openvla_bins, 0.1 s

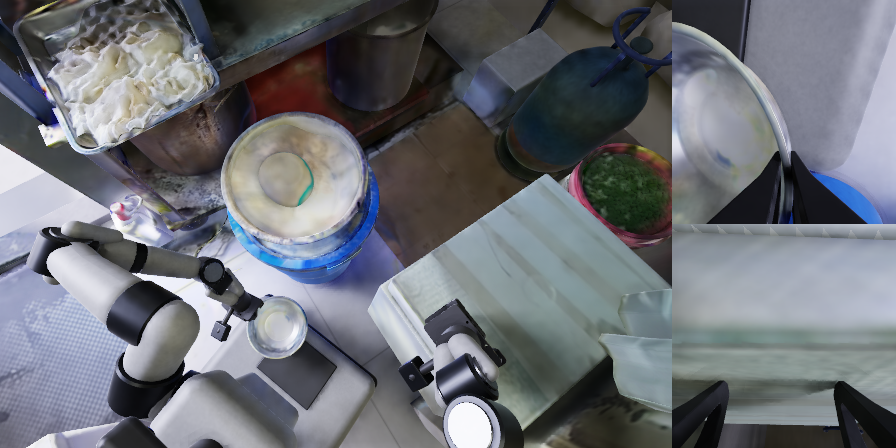R 228 188 586, 46 8 88, -55 -76 35, 68. L -243 270 995, 17 60 78, -86 -29 42, 6. Camera 1324, 0 -32 -95

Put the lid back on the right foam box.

128 129 130 128 128 128 196 128 127 126 128 128 128 0
